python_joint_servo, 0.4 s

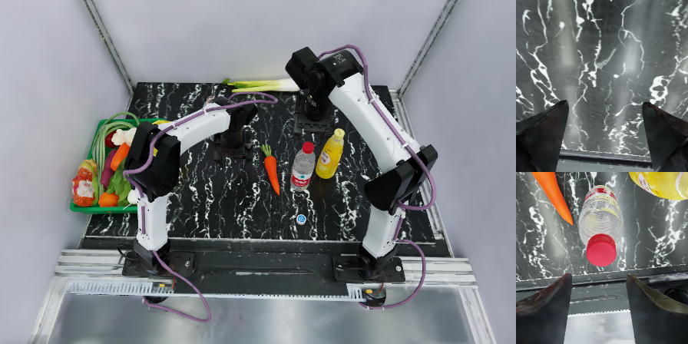R joints 34 106 123 -94 11 40, 287 -121 268, 29 -4 -96, -11 -99 1, 49. L joints -34 114 91 -61 -9 -36, 317 101 92, 19 7 -98, 5 -100 -6, 65. Camera -198 8 884, 52 1 -85, 2 -100 0
right.servo_j([0.599, 1.858, 2.140, -1.638, 0.194, 0.690])
right.gripper.move(0.049)
left.servo_j([-0.595, 1.984, 1.594, -1.064, -0.164, -0.630])
left.gripper.move(0.065)

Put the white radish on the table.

right.gripper.move(0.050)
left.servo_j([-0.499, 1.766, 1.398, -0.963, -0.130, -0.474])
